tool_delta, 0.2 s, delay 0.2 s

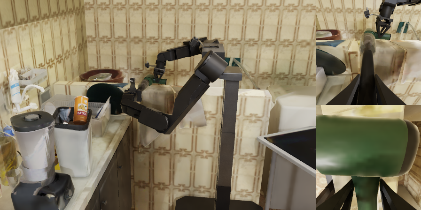R -1 622 2205, -17 98 3, 17 0 99, 42. L -127 616 1909, 20 8 98, 98 -1 -20, 25. Camera 880, 0 34 94, 100 0 0

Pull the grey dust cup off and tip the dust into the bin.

R499500501500500500458 L502503502499500501475
